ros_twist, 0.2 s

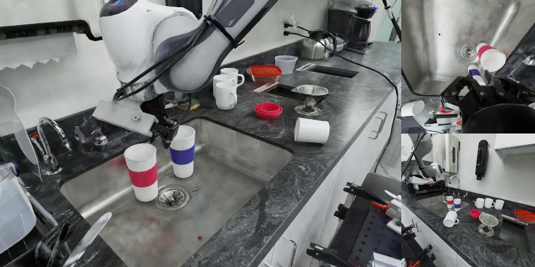R 605 216 68, 17 -27 -95, 96 26 10, 40. Camera 133 572 410, 59 -65 -49, -75 -66 -2

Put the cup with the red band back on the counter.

twist: {linear: {x: 0.021, y: 0.024, z: -0.013}, angular: {x: -0.09, y: 0.01, z: 0.07}}
gripper: {position: 0.040}
